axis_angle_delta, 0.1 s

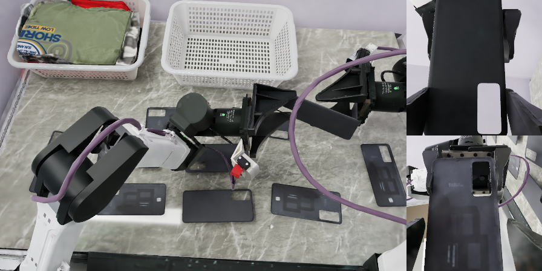R 325 -219 209, 20 96 -18, -3 -18 -98, 86. L 325 -155 201, -14 -97 18, -1 -18 -98, 76. Camera 9 12 702, 46 0 -89, 1 -100 0

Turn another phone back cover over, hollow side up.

right position: -0.2 0.5 0.0; rotation: -0.02 -0.06 1.00 1.0
left gripper: 6.3
